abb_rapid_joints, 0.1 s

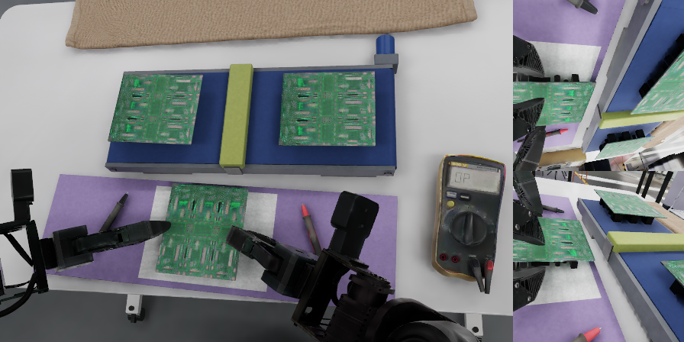R joints 9 -51 36 -120 -99 13 -15, 316 -45 42, 48 68 -55, -4 -61 -79, 29. L joints 11 52 -21 -114 99 33 6, 321 87 41, 37 -74 -55, -4 -61 79, 28. Camera 156 -200 752, 34 18 -92, 7 -98 -17
T_ROB_R: MoveAbsJ [9.4,-51.4,35.8,-119.9,-98.7,13.3,-14.6], vmax, fine, tool0;
T_ROB_R: g_MoveTo 28.6;
T_ROB_L: MoveAbsJ [10.7,51.8,-21.1,-113.5,98.8,33.4,5.6], vmax, fine, tool0;
T_ROB_L: g_MoveTo 27.9;

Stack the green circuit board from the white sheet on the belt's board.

T_ROB_R: MoveAbsJ [8.7,-50.0,36.6,-119.0,-97.7,13.4,-14.9], vmax, fine, tool0;
T_ROB_R: g_MoveTo 28.3;
T_ROB_L: MoveAbsJ [10.2,50.7,-22.1,-113.0,97.9,33.2,6.1], vmax, fine, tool0;
T_ROB_L: g_MoveTo 27.8;
